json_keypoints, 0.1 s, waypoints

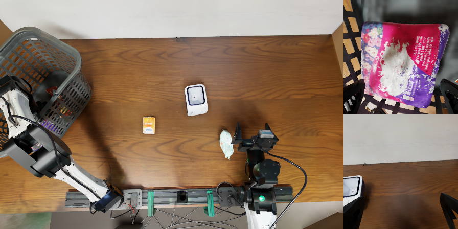R 242 -261 184, 99 -6 -9, -6 -100 2, 97. L 285 554 113, -20 25 -95, 73 -61 -31, 95. Camera 39 30 944, 32 0 -95, -2 -100 0
{"right": {"points": [123.2, -253.0, 195.6, 246.1, -202.5, 183.2, 238.8, -318.8, 185.5]}, "left": {"points": [308.2, 523.9, 226.7, 326.6, 518.6, 95.0, 242.8, 589.1, 130.9]}}

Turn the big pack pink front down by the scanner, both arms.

{"right": {"points": [123.2, -253.0, 195.9, 246.1, -202.5, 183.6, 238.8, -318.9, 185.9]}, "left": {"points": [320.9, 528.2, 194.9, 325.1, 531.8, 61.6, 240.8, 594.7, 111.5]}}
